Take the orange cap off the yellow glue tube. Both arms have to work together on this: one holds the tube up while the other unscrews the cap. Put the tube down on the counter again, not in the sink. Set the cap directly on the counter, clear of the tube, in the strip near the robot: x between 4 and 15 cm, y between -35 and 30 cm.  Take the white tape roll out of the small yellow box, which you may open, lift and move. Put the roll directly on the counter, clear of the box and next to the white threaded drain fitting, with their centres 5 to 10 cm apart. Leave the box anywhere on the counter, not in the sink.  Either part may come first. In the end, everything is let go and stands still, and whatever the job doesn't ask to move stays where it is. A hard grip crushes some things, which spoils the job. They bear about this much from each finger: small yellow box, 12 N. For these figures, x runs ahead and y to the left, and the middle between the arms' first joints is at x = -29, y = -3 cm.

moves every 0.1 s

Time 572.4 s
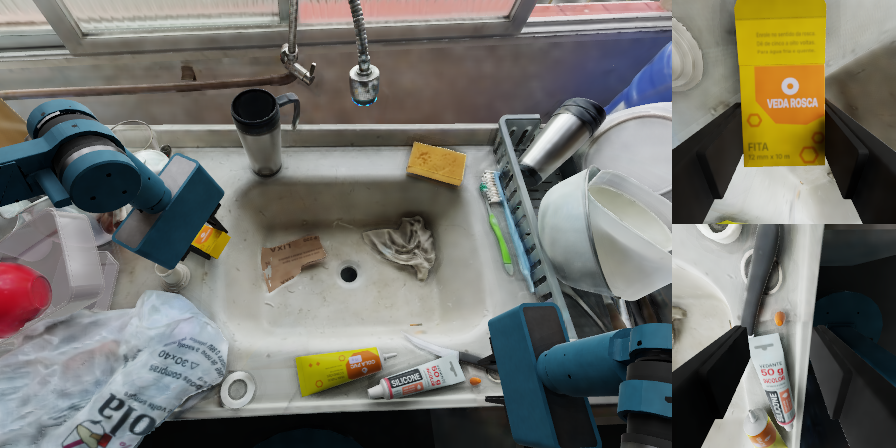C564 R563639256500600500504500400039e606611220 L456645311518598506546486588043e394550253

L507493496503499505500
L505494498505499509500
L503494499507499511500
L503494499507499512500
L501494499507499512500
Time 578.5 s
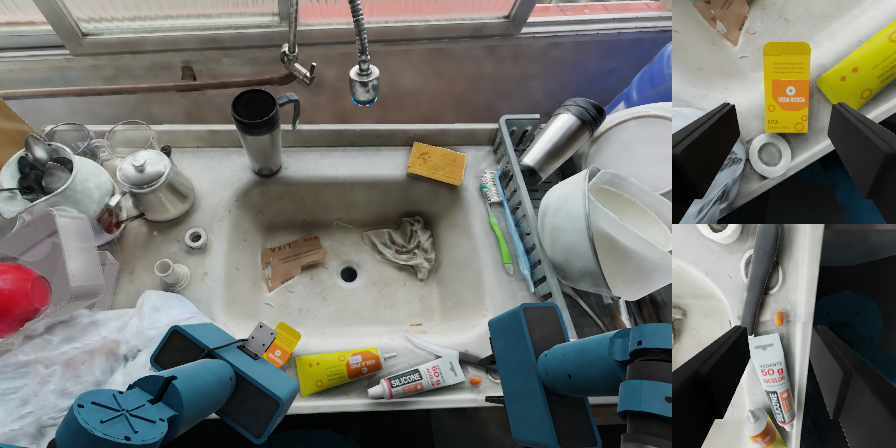C564 R563639256500600500504500400039e606611220 L482638263514596522585500447058e407527254

hold
hold
hold
hold
hold
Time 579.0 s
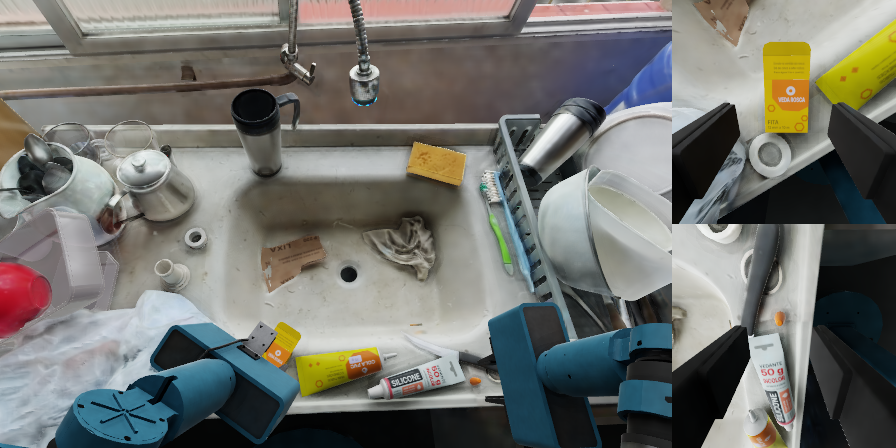C564 R563639256500600500504500400039e606611220 L482638263514596522585500447058e407527254

hold
hold
hold
hold
hold
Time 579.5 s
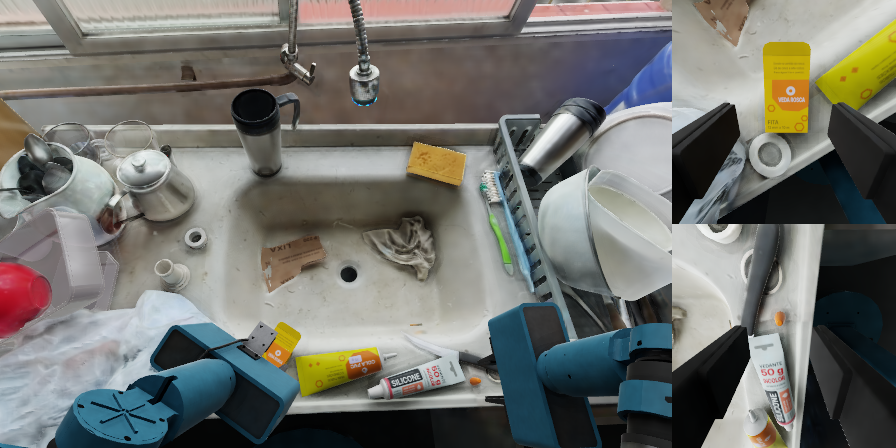C564 R563639256500600500504500400039e606611220 L482638263514596522585500447058e407527254

done
